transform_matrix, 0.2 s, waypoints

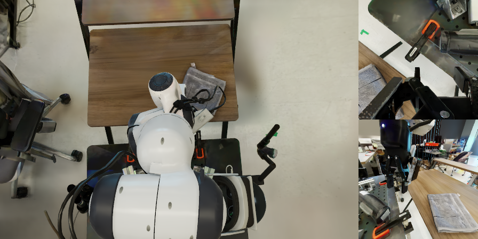R 349 -62 153, -19 -21 -96, -65 76 -3, 56. Camera 99 -47 1297, 25 0 -97, -1 -100 -1
matrix: -0.735 -0.650 -0.192 0.349 -0.618 0.759 -0.207 -0.062 0.280 -0.033 -0.959 0.153; gripper: 0.056

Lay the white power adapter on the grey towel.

matrix: -0.689 -0.690 -0.221 0.293 -0.639 0.723 -0.264 -0.046 0.342 -0.040 -0.939 0.167
